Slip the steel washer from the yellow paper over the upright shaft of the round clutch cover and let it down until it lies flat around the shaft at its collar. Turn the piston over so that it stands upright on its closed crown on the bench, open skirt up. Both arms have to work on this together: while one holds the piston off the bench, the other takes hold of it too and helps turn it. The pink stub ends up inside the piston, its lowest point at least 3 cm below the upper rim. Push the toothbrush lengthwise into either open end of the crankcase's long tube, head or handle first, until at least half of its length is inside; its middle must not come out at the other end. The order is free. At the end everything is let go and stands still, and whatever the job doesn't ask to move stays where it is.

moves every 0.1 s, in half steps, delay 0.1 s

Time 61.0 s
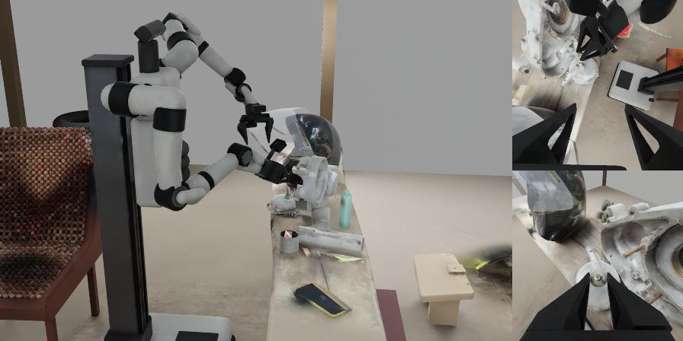C520 R527688734565554553564498424027e441666648 L502666764514582444403500476076e427567796

R503522512
R503512506
R502504504e480512522
R502506502e474514525
R496510504
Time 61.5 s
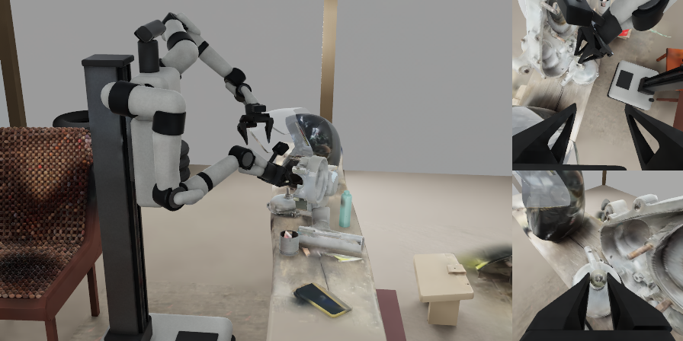C520 R529692736565555553565498424027e439668652 L502666764514582444403500476076e427567796

R496510504
R500510502
R500512500
R502508500e485506514
Re485506514
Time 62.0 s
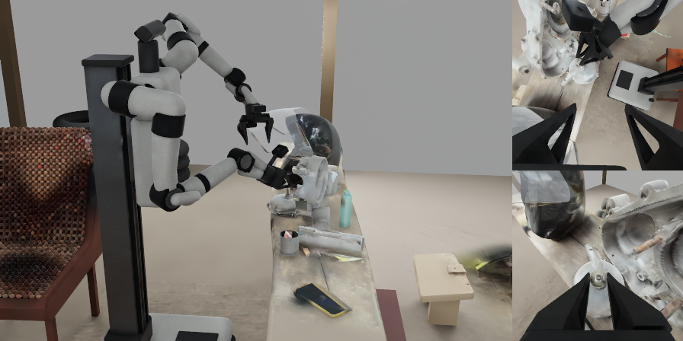C520 R528694736564555553565499424027e437669654 L502666764514582444403500476076e427567796

hold
R498496504
R498494502
R498496502
hold
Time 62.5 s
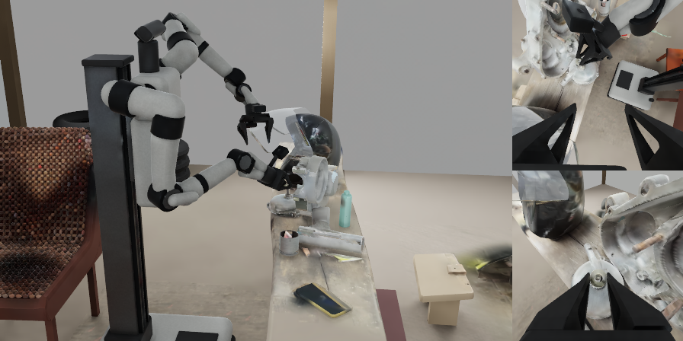C520 R529695736565555553564499423027e435670656 L502666764514582444403500476076e427567796

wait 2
R496504502
R494508503
R496506502
R498506502
R498510500
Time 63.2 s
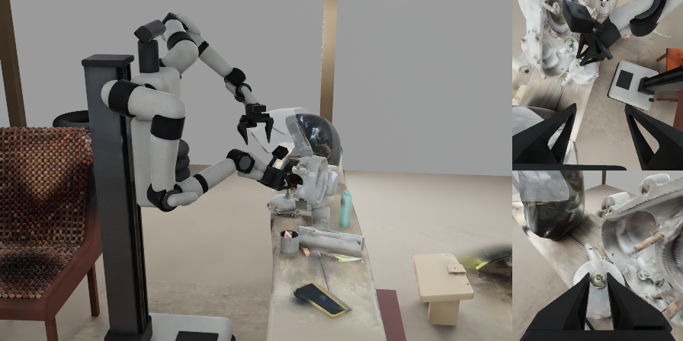C520 R528695736564555554564499423027e434670656 L502666764514582444403500476076e427567796

R498510500e487504509
R500510498e487504511
R498512502
R502510498
R502510496
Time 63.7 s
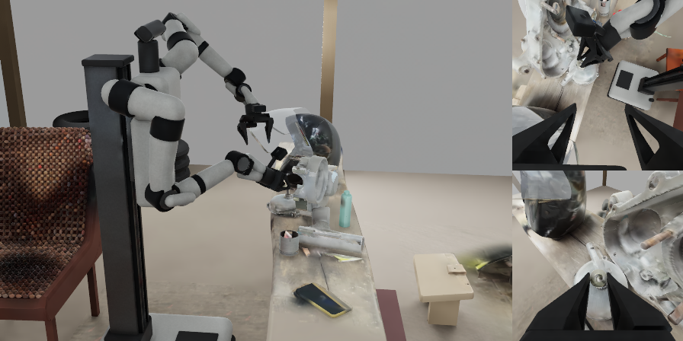C520 R528696737565554554565499424027e433671657 L502666764514582444403500476076e427567796

R500510496
R500510496
R500510496
R500508496
R500506496
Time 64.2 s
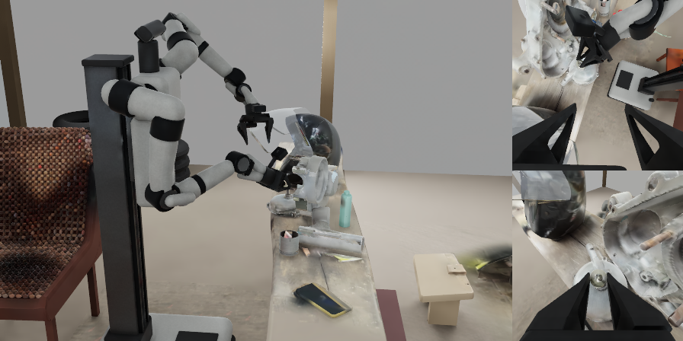C520 R528696737565553554565499424027e433671657 L502666764514582444403500476076e427567796

R500506498
R500506498
R500506498
R498504498
R498504498
R498504498
R500504498
R498504498
R498504498
R500504498
R500504498
R500494498
R500482498
R500472498
R504464502
R505470508
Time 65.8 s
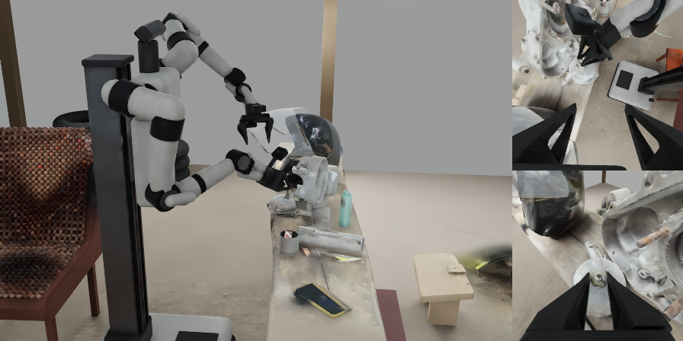C520 R528696736564556553564499423027e433671657 L502666764514582444403500476076e427567796

R507478509506500495500
R507482509506500495500
R507484509504498496500
R507482507504498496500
R507480507504500496500
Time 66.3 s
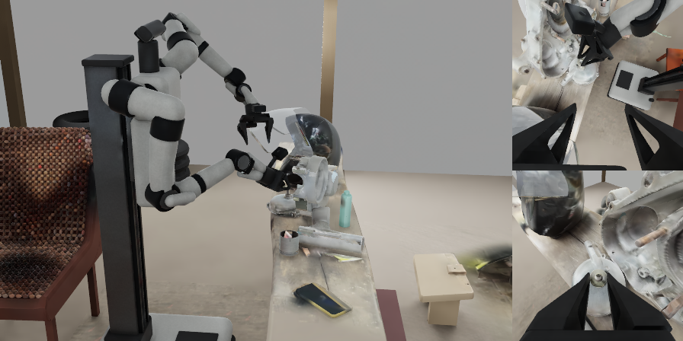C520 R528696736564556553564499423027e433671657 L502666764514582444403500476076e427567796

R507482507504500496500
R507480507504500496500
R507480509504498496500
R505482508
R503486506
R503488506
R502490504
R502490504
R502494502
R502494502
R500496502
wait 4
R500502502
R500506502
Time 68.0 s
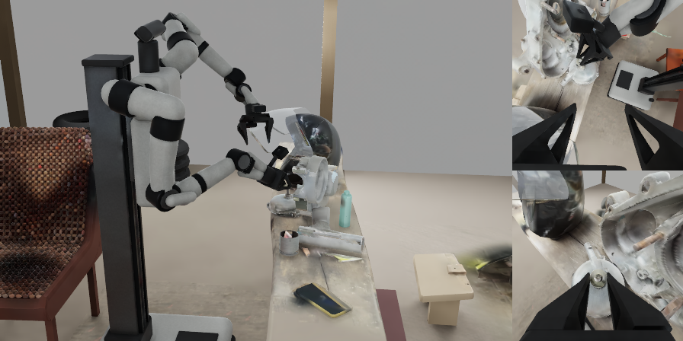C520 R528695736564555553564499423027e433670657 L502666764514582444403500476076e427567796

R500510502
R500514500
R498516498
R498516498
R498514500
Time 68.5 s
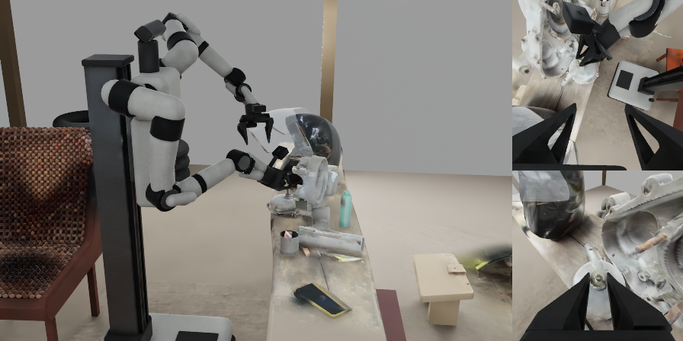C520 R529695737565554554564499423027e433670657 L502666764514582444403500476076e427567796

R498514498
R500508498
R500508496
R500508496
R500508496
R500508496
R500506498
hold
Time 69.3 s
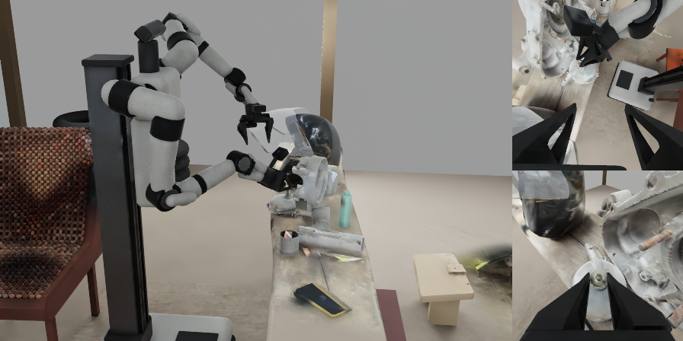C520 R528696737564554554565499424027e433670657 L502666764514582444403500476076e427567796

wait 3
R502504498
R502506498
R502508500
R500506500
R500504500
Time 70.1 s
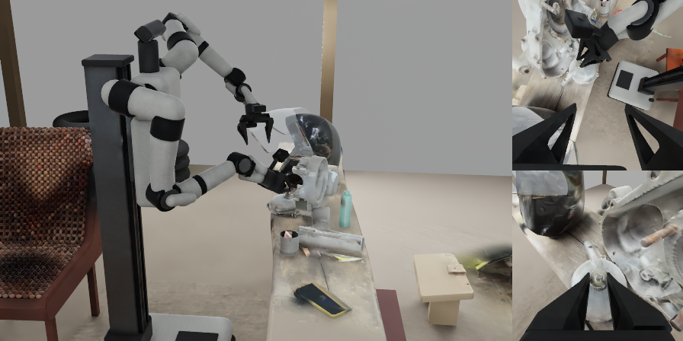C520 R529698736564555554565499424027e433670657 L502666764514582444403500476076e427567796

hold
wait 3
R500508500
R498518500
R498520500
R498514500
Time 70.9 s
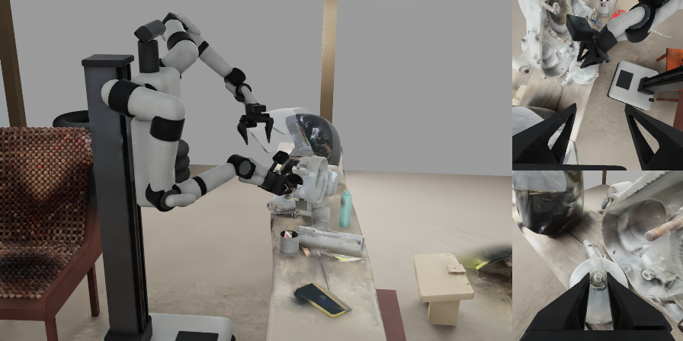C520 R529700737564555554565499424027e433671657 L502666764514582444403500476076e427567796

R500506498
hold
R500502500500500500514
R500502500500500500514
R500502498500500500510
